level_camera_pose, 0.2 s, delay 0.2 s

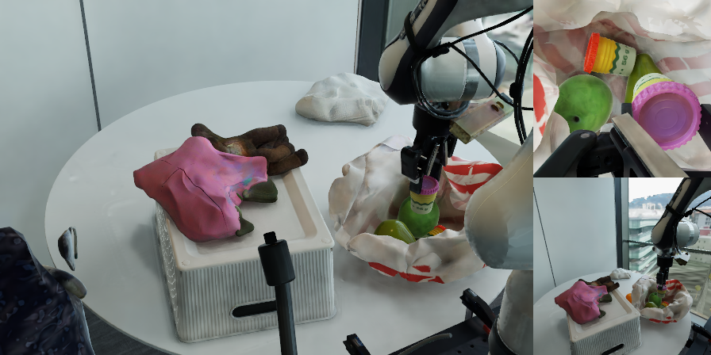R 283 827 1164, -2 100 -2, -71 -2 -70, 52. Camera 1017, 0 57 82, 100 0 0
R571707541498600498429498430052

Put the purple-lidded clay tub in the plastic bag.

R573720543497600498430496428011
